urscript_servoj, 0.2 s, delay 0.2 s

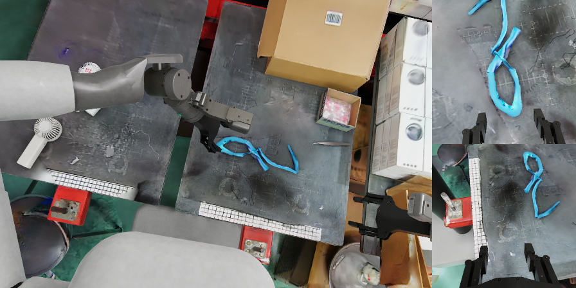R joints 84 107 -107 -100 46 -17 75, 236 -353 156, 10 76 -64, 99 -14 -1, 48. L joints -87 31 109 -94 -54 29 -37, 376 -34 66, -8 -53 -85, -99 16 0, 61. Camera 133 10 867, 27 -4 -96, 17 -98 9
servoj([1.4741, 1.8739, -1.8618, -1.7421, 0.7953, -0.2949, 1.3169]) # right
rq_move(87) # right
servoj([-1.5234, 0.5425, 1.9060, -1.6388, -0.9402, 0.4975, -0.6416]) # left
rq_move(41) # left

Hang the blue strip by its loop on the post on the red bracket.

servoj([1.4464, 1.8798, -1.8236, -1.6740, 0.8162, -0.3488, 1.3892]) # right
rq_move(85) # right
servoj([-1.5008, 0.4871, 1.8895, -1.6200, -0.9635, 0.5374, -0.6010]) # left
rq_move(38) # left
